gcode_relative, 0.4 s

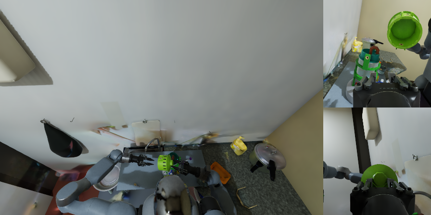R 281 -50 415, 30 93 21, 95 -27 -17, 40. L 347 96 278, -13 -96 -25, -97 7 23, 33. Camera -41 38 1313, 70 -3 -72, -5 -100 -1

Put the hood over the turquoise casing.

T1 G91 G1 X16.3 Y-5.3 Z49.9 A-11.6 B1.7 C1.7 S26.1
T2 G91 G1 X8.2 Y16.9 Z-31.2 A8.0 B-7.0 C2.7 S33.7
